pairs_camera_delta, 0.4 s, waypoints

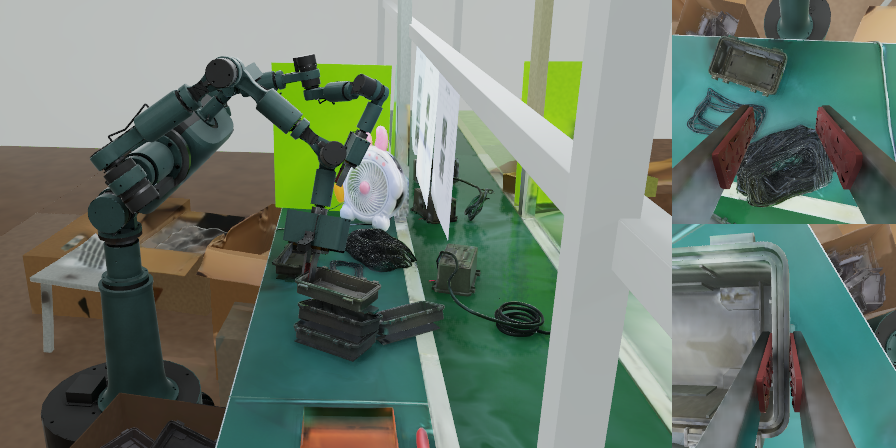R -64 118 1616, -17 99 -1, -85 -14 50, 8. L 10 -128 2062, -43 89 17, -10 -24 97, 38. Camera 814, 0 -94 -34

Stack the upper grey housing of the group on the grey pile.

R: position x=-2 y=+4 z=+0 rotation rx=-0.6 ry=+1.0 rz=+0.2 grip=-8 | L: position x=-2 y=+2 z=-1 rotation rx=+0.1 ry=+0.4 rz=+0.0 grip=-1
